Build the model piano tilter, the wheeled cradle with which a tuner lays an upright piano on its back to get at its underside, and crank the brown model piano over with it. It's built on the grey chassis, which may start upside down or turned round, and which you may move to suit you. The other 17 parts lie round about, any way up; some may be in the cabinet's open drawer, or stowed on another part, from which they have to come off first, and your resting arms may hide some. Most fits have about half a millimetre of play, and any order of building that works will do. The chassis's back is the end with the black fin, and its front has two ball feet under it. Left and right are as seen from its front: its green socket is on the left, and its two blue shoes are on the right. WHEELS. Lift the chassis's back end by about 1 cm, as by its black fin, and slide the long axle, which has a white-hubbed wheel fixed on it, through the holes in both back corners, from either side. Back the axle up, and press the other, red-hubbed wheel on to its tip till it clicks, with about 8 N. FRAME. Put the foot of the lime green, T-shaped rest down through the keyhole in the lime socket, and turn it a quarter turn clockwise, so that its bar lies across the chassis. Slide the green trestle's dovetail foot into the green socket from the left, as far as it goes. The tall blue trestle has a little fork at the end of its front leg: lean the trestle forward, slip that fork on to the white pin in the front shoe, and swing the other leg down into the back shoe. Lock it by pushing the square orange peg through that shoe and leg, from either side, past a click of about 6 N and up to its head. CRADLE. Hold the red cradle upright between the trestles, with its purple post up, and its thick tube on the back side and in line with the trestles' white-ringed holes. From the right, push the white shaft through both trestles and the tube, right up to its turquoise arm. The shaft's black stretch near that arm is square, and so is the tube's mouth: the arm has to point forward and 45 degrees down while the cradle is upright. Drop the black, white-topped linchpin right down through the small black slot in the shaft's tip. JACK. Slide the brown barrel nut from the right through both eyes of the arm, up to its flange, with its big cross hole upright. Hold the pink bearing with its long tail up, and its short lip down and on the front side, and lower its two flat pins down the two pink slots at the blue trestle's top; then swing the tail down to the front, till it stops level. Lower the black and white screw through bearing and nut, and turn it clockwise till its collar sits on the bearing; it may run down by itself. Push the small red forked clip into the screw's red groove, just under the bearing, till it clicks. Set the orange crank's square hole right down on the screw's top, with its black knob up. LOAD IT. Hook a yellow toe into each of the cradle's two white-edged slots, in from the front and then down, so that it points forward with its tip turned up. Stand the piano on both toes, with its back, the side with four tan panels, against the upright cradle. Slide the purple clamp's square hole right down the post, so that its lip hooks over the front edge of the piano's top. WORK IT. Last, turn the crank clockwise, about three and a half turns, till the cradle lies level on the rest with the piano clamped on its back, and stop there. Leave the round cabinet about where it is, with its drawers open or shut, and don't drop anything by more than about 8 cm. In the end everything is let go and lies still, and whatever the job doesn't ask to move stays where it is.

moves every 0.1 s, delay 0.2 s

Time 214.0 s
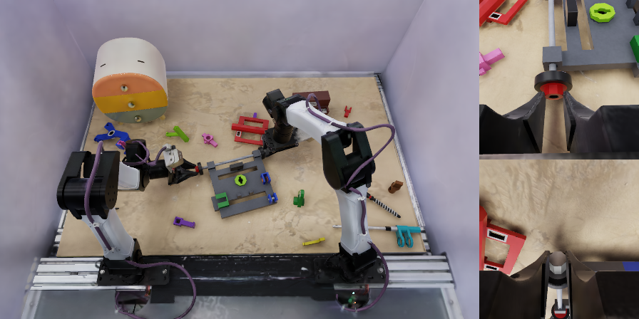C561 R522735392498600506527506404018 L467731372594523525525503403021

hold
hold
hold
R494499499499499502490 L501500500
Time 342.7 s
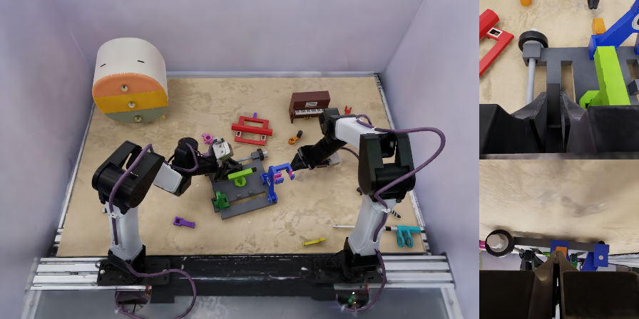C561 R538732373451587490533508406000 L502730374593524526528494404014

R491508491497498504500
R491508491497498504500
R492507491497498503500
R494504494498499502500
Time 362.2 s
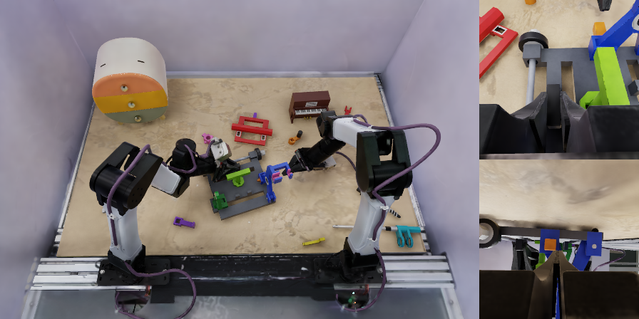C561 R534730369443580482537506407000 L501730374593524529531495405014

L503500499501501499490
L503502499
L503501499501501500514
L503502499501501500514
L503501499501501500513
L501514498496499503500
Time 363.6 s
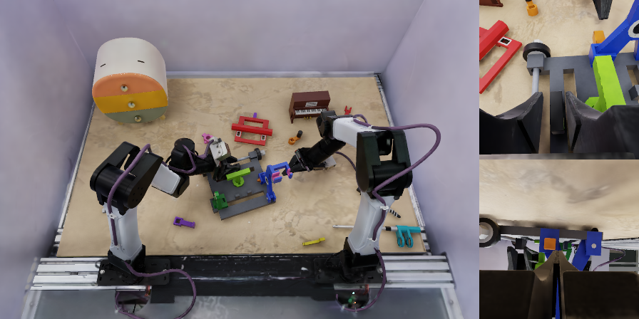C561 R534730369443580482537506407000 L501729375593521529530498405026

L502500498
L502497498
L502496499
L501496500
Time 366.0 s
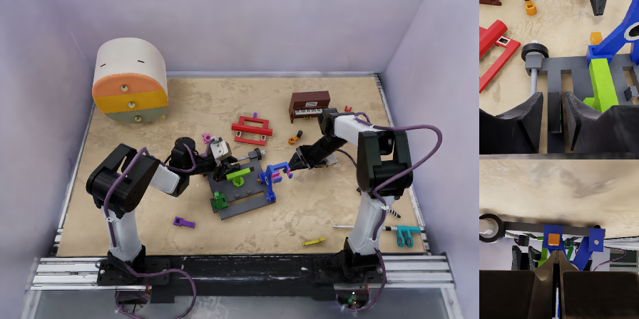C561 R535727372442580484537508408000 L501724374594521528529498404026

R484461513530467509540 L492480493491497504500
R482469513532465508540 L489481491487494506500
R479478513533463508540 L480478483481489510500
R479485515533463507508 L472476479476483514500
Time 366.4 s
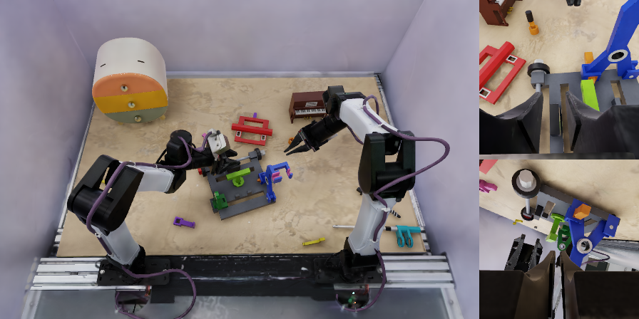C561 R534711380439579494554536424022 L501713373594520528529500404026

R479493518534463507505 L466479475472480517500
R479498520534463506500 L463486472469478520500
R478502521536464506500 L465503473469480520500
R478502524538464506500 L467516475470482520500
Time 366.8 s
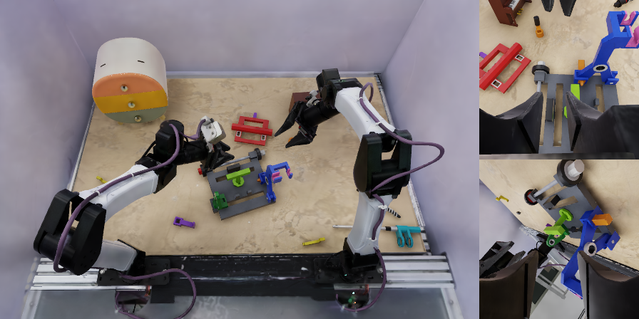C561 R528703384435576500570560461046 L496695368589527536539494408026

R477506525540465506500 L474526481475487516500
R477508528542465506500 L481527486481490513500
R476515530543466505500 L488522492487493508500
R475518532544466505500 L492515495491495506500
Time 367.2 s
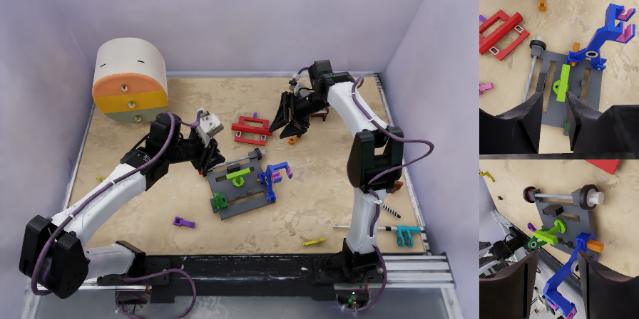C561 R524702389430572504572569505046 L489693363580545540551483416026

R475523534546467505500 L494510498494496504500
R474526535547467505500 L495508500495496503500
R474530536548468505500 L497506500496497502500
R473536534547469504500 L498504501497498501500
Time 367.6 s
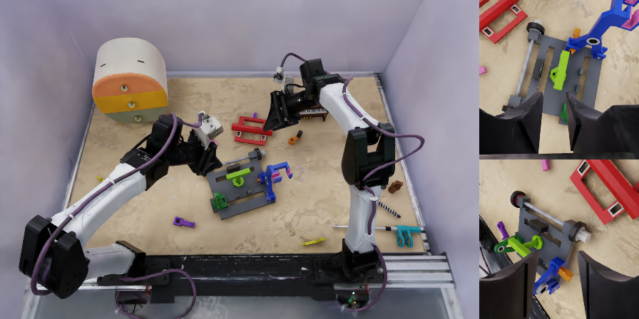C561 R520707396426566509561561550046 L487696361577551539554480418026

R474541530545471503500 L499503501
R475541528543473503500 L500502501
R478535524538477503500 L500502501
R480529522534480503500
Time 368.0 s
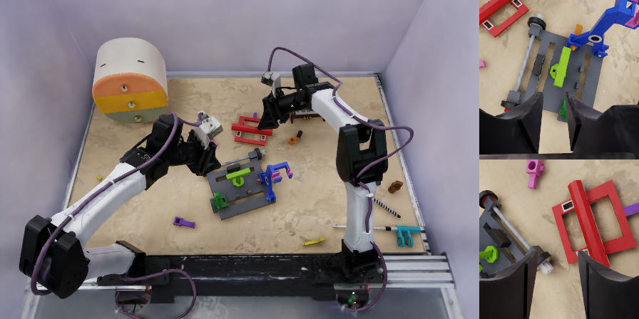C561 R515718405420558515539532586046 L487697361575553539556479420026

R483522516527484503500
R484519511521487502500
R487515505514491502500
R488513501509493501500
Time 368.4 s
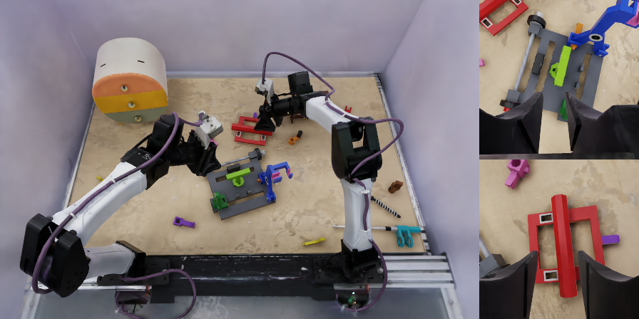C561 R513725411417553518526508596046 L487697361575554539556478420026

R490512497504495501500
R491513496502495501500
R491513495501496501500
R491513495501496501500
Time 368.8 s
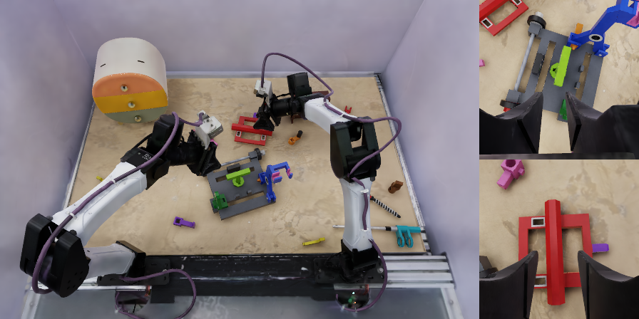C561 R512725413416551519523501597046 L487697361575554539556478420026

R492512495500497501500
R495508496
R498503498
hold
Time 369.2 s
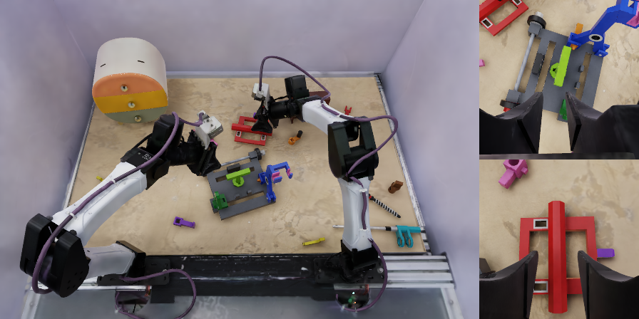C561 R510728412415551517520501598046 L487697361575554539556478420026

R501498501
R502499500
R502499500
hold
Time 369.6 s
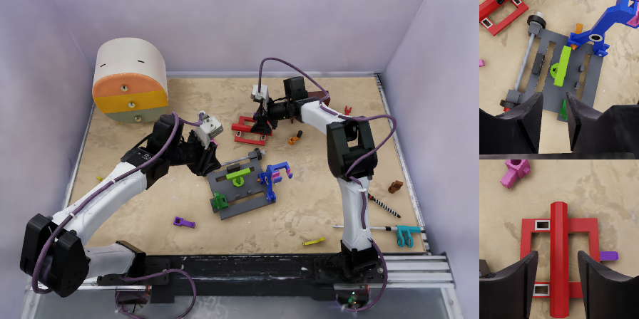C561 R510729411415550516519501598046 L487697361575554538556478420026

R501498501
R501498501
R501498501
R501498501
R501498501
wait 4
R496505501
R493511503500501499500
R493511503
R491515504
R489518504
R488518505
R489517505
R491514506
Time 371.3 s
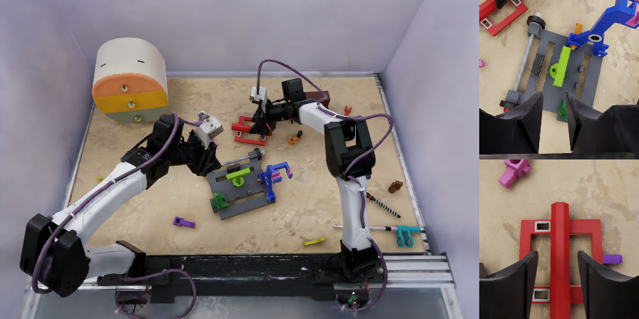C561 R508731411415550516519501598046 L487697361575553538556478420026

R492511507502502498500
R493511508502502498500
R492512508502502498500
R493511508502502498500
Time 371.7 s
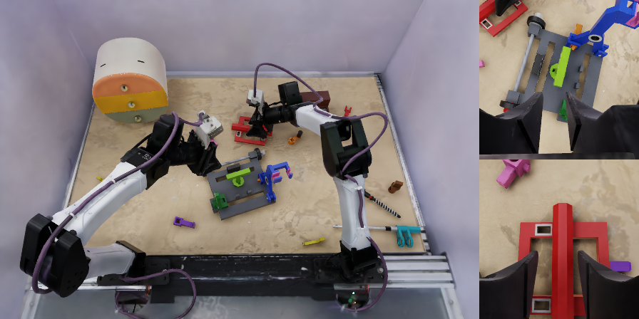C561 R506735411415550515518502598046 L487697361575553538556478420026

R494508508502502498500
R495504508502502498500
R496503508502502499500
R496503507502502499500
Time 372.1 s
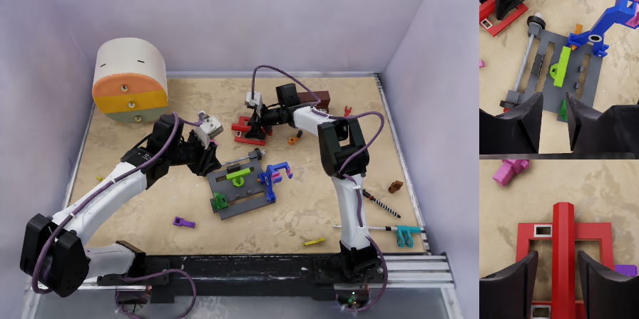C561 R505737411415551514518502598046 L487697361575553538556478420026

R497505506
R497504505
R498503504
R499500503
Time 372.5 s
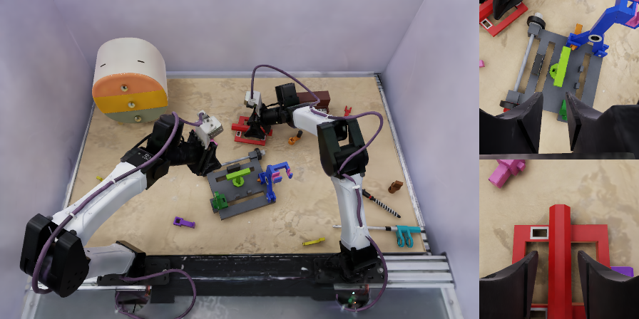C561 R505737412415551516519501598046 L487697361575553538556478420026

R500498502
hold
hold
R501500499500500500460
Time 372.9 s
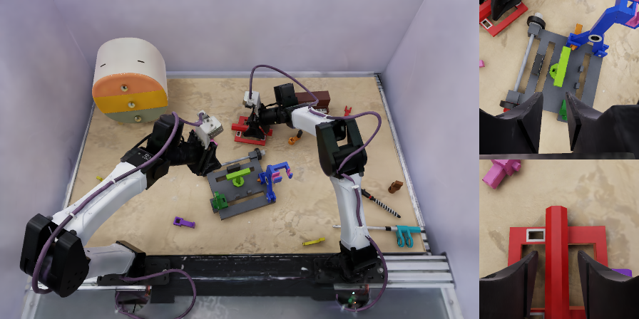C561 R504738413416551517520500598046 L487697361575553538556478420026

R501499500500500500460
R501500499500500500465
R501500499500500500477
R501500499500500500477
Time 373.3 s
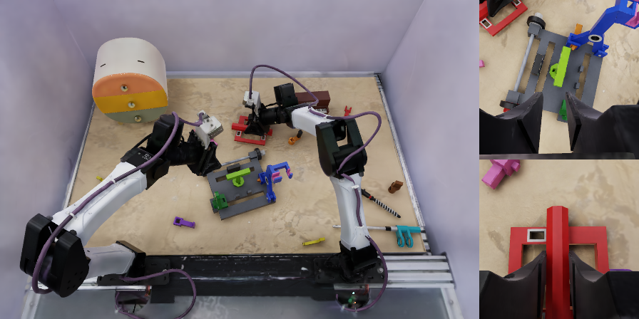C561 R504738413416551517520500598024 L487697361575553538556478420026

R501500499500500500477
L503498499503502508500
L506496497505504515500
R501493499 L509494495509508528500
R500487499 L507498492511510539500
R500472497498501500490 L501504490512512547500
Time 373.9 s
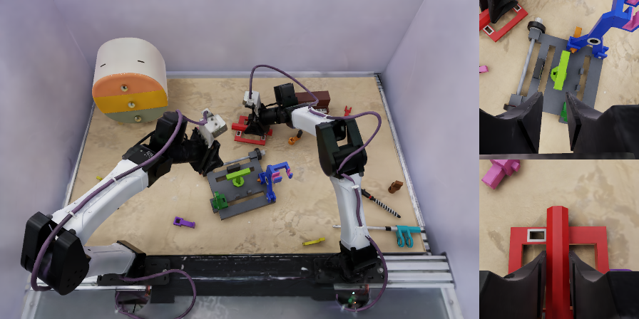C561 R504738413416551517520500598024 L490694362574555538554485417026

R500458496497502500490 L494509490514512551500
R498440489487510499490 L487511491515513552509
R495424484479519499490 L483509492517514553509
R490411481474527501490 L482505494519516553507
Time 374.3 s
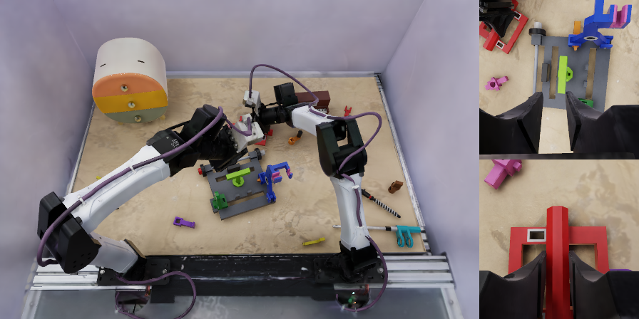C561 R505736411417554516522506597024 L500689359556574537537518409029

R488408477471532502490 L482501495521517552500
R490417473468535503490 L482498496522518551500
R494430471465538503490 L482495497523518551500
R498442469463539503490 L483492499524518551500
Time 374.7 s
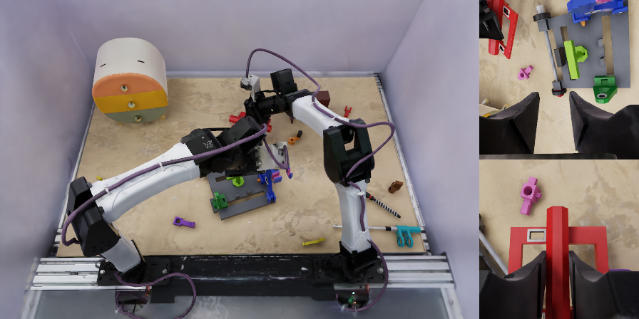C561 R501717407422558521542526587024 L502690356535584542510541409035

R499447467463541504490 L484489501526518551500
R500447466465541505490 L485487502527519551500
R500445465467542505490 L487483502528519550500
R500445464468543506490 L489480503529518550500
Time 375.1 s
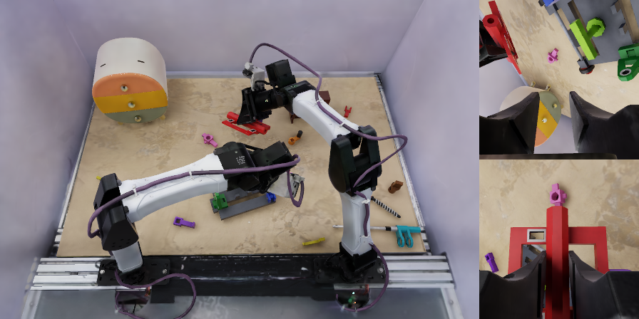C561 R498704399430566525567551554024 L504690353512583555471555422035

R501447463469544506490 L492476503530518550500
R501450463470545507490 L493476503528516547500
R502452462471545507490 L494476503527514544500
R503453461472546507490 L492478503524510538500
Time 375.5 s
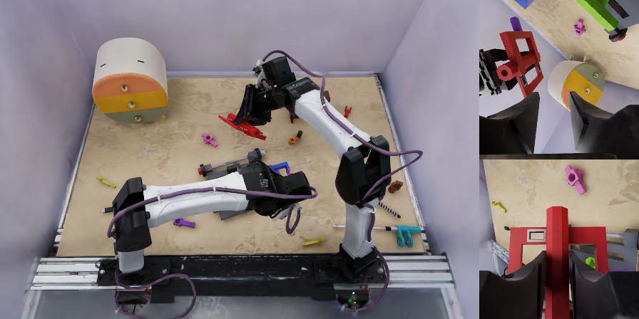C561 R495690389439574529578563501024 L506687353493568573432551447035

R504456460472547507490 L492481503521508534500
R505459463475545507490 L490487502516505527500
R506461466478542507490 L489491501511503522500
R508465475484536506490 L488493501509502517500
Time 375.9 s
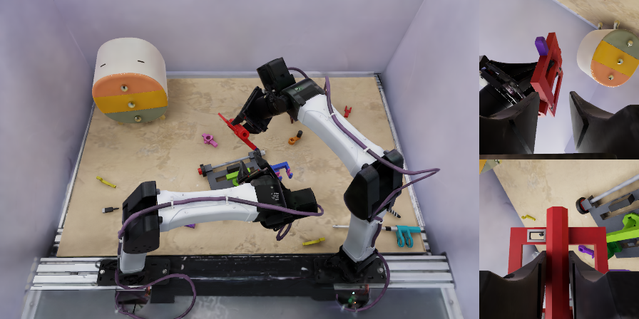C561 R493680378448580531566560455024 L507683353487553584418542461035

R509469480488530505490 L489495500507501515500
R509475489494521504490 L489496500507501514500
R508481494497514502490 L490495500506500512500
R507483497500508502490 L491496500505500511500
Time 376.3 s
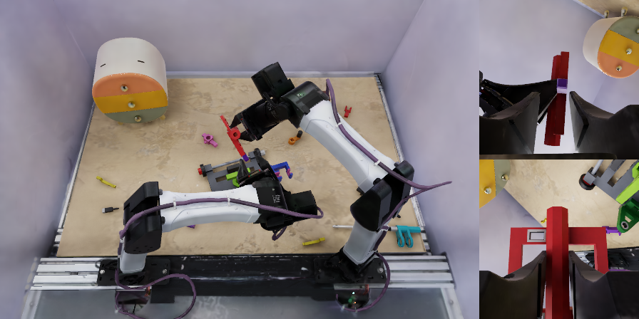C561 R494675373454583532549553431024 L506682354486550585416539463035

R506484498502505501490 L493496500504500508500
R504483498503503501490 L496497500503500505500
R504483498504502501490 L498498500502500503500
R503484498504501502490
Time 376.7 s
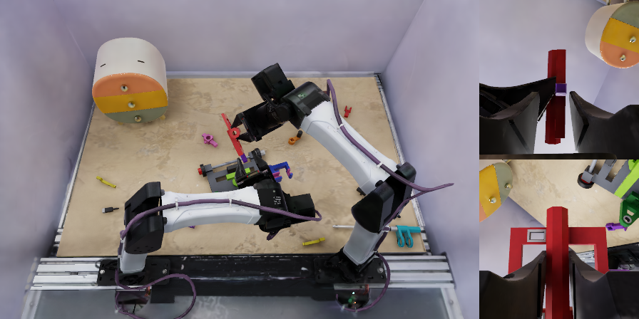C561 R495674373456584532543551426024 L504681354482546587412533465035

R503487498503501501490
R502493499
hold
R499505501
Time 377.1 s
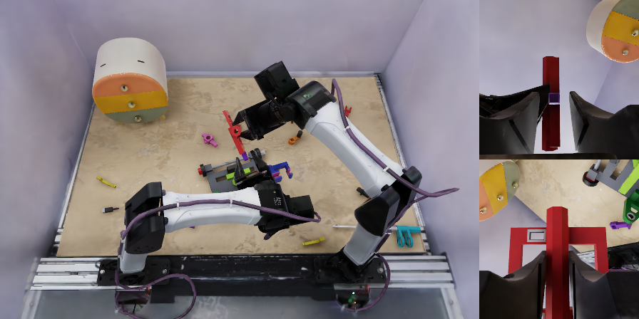C561 R496669372456582536541554427024 L503681354481544588411531465035

R499506501
R499505501
R499505501
R499505501
R499505501
R499505501
R499505501
R499505501
R499505500
R499504501
R499504500
R499504500
R500502500
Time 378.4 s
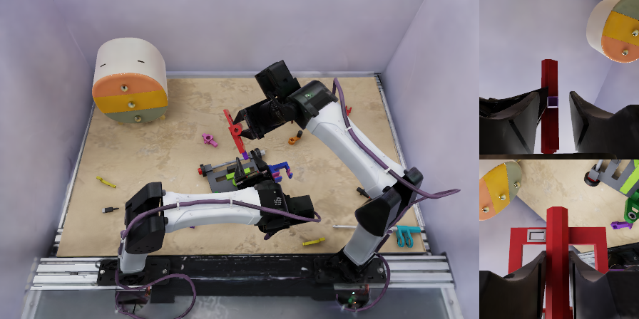C561 R496669372456582536541554427024 L504681354481544588411531465035

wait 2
L498503505
L496505511
L494508517
L493510520
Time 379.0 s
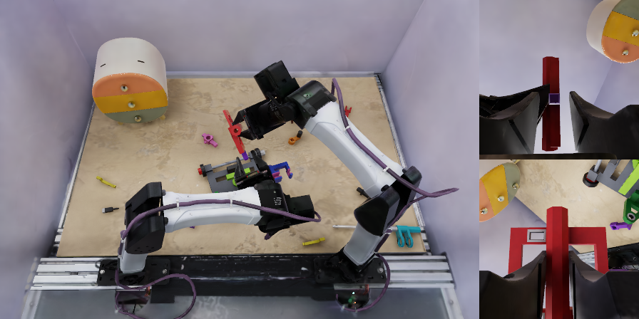C561 R496670372456583536542553426024 L504681354482544588412532466035

L490506522500499500500
L491501520
L492497516
L493496514
